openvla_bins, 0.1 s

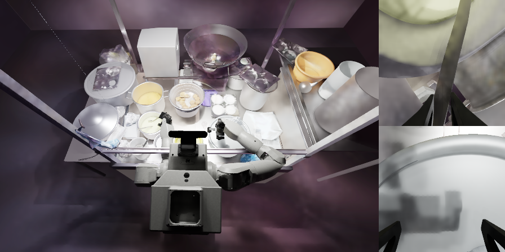R 254 73 1462, 2 47 88, 2 -88 47, 89. L -247 -109 1634, -28 -32 91, -80 -44 -41, 19. Camera 1553, -2 -49 -87

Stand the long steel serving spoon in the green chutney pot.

128 128 128 128 128 128 254 128 128 128 128 129 128 108
